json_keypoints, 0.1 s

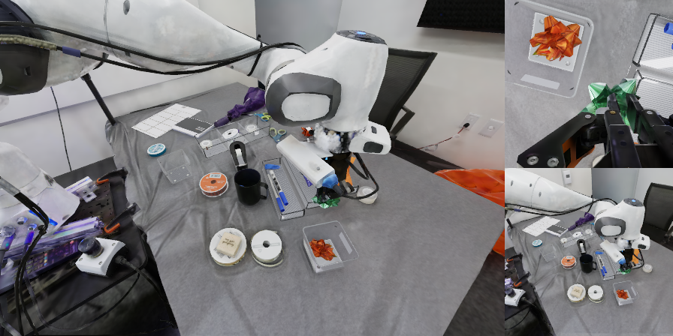R 622 -485 134, 2 -2 -100, 18 98 -1, 14. Camera 307 -658 536, 40 62 -67, 81 -58 -6
{"arm": {"points": [620.5, -483.2, 254.0, 619.2, -502.2, 134.3, 625.4, -468.3, 133.8]}}

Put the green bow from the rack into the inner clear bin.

{"arm": {"points": [593.3, -519.0, 261.9, 593.9, -529.2, 141.9, 592.4, -509.1, 141.9]}}
